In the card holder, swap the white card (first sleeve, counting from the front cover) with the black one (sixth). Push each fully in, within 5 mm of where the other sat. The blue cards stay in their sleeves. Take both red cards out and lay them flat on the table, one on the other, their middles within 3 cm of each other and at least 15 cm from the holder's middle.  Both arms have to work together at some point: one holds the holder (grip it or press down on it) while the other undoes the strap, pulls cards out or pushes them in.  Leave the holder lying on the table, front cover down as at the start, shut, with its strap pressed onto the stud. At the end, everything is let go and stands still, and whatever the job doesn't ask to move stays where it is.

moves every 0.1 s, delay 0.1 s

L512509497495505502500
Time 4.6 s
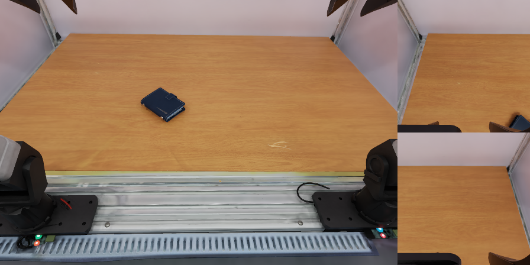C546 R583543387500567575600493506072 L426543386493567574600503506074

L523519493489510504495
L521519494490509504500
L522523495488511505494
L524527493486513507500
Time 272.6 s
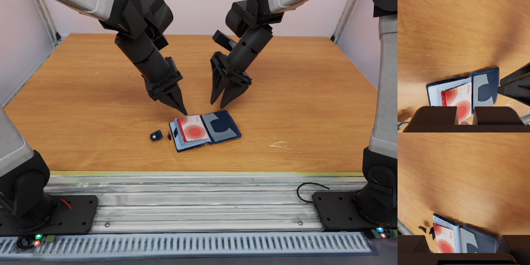C546 R514594367447583483579556527029 L494589356545589509586454523000

R488512508503499487492 L486515503500500495500
R489520509502499483500 L487514501500500494500
R497526505499501486500 L488513500500501493500
R503527503499501490500 L489512500500502493500
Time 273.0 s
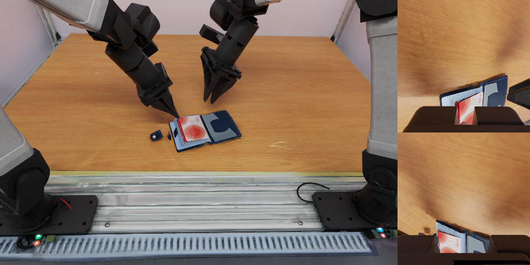C546 R509593370455588487582547532019 L489594358547587512584451525000

R507525501498502494500 L495511499499502495500
R506524501498501496500 L500512497499503496500
R505522499497501497500 L503513495499503497500
R506521496496501496500 L503513496499502498500
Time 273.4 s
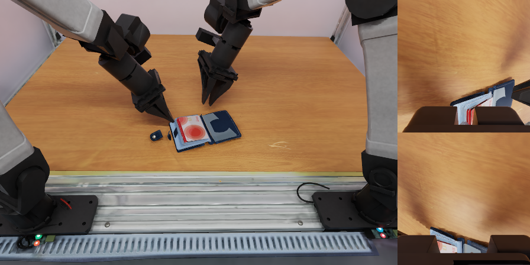C546 R508595371458590489584543533019 L486597359550585513582448524000

R507522495495501496500 L502508496
R506524495495501497500 L502504497
R506527495495501497500 L503503498
R507528494495501497500 L504505499
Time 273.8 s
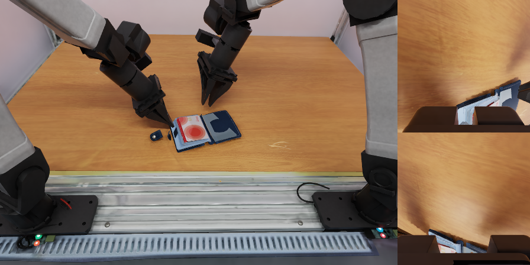C546 R508596372458590490584543533019 L486601358551585512582448524000

R508529491494501496500 L504507499
R509530490494500496500 L504508498
R509527490494500496500 L504508498
R509524490494500496500 L504507498
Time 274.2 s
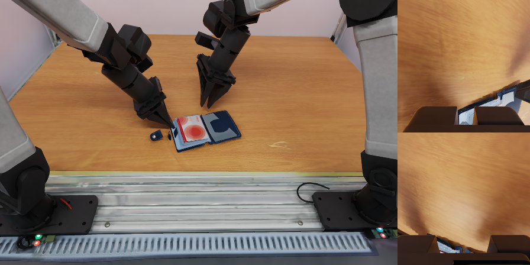C546 R508599373458590490584543533019 L486603359551585513582448524000

R509522490494500496500 L503507498
R509522490494500496500 L502507497
R509522490494500496500 L502507497
R509521491494500496500 L502507497
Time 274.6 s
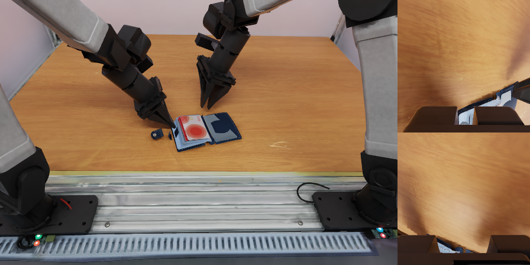C546 R508600372458590490584543533019 L487603359552584513581446523000

R508518492495500497500 L502507497
R505510496 L501507497
R503506496 L501507497
R503506496 L500507498
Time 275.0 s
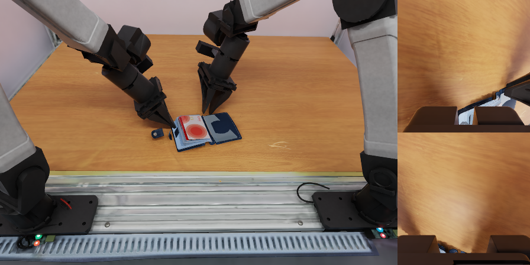C546 R509603371460591487585542531019 L487603359553584512581446523000

R503506497 L500507498
R503506497 L500507498
R503506497 L500507498
R503506497 L500507498
R503506497 L500507498
R503506497 L500507498
R503506497 L500507498
R503506497 L500507498
R506506500499502498500 L502507502499502501500
R509506503499504498500 L504507507499504501500
